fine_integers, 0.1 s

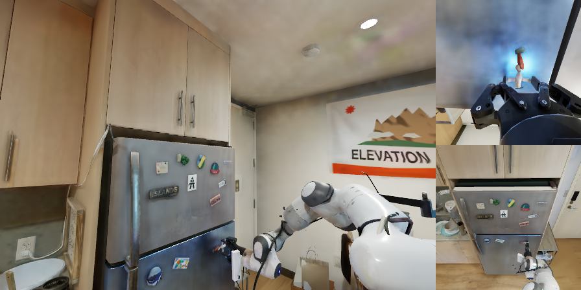R 792 -234 213, 100 5 -2, 2 5 100, 70. Camera 19 541 709, 73 -68 10, -68 -73 1
79153,-23431,21324,11599,12864,12035,6952

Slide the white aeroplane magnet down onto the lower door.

80117,-23699,21717,11756,12562,12278,4843
